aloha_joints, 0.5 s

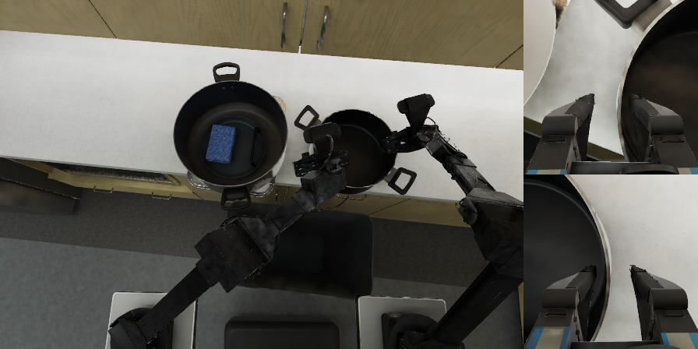R joints -10 38 6 28 24 -50, 514 -354 92, 39 10 -92, 25 -97 0, 34. L joints -52 59 -33 41 55 -86, 460 -103 95, 54 16 -82, 26 -97 -2, 35. Camera 181 12 970, 25 3 -97, 1 -100 -3
[-0.915, 1.023, -0.570, 0.716, 0.964, -1.509, 0.46, -0.168, 0.661, 0.113, 0.482, 0.426, -0.865, 0.46]

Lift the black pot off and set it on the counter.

[-0.921, 1.031, -0.556, 0.714, 0.958, -1.513, 0.47, -0.160, 0.672, 0.111, 0.502, 0.438, -0.870, 0.47]
